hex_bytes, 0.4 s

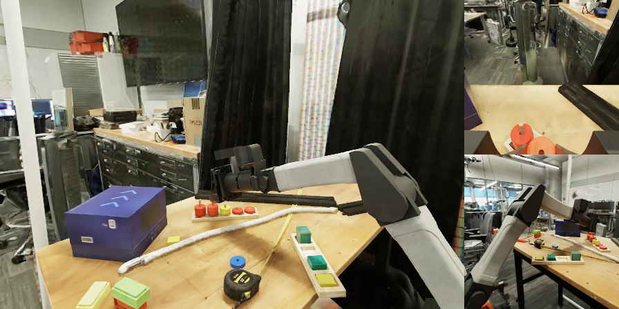R -57 316 745, -66 29 69, 72 1 69, 32. Camera 393, -1 23 97, 100 2 0

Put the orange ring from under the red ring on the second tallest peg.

7977E386C7F57D98ACBC3
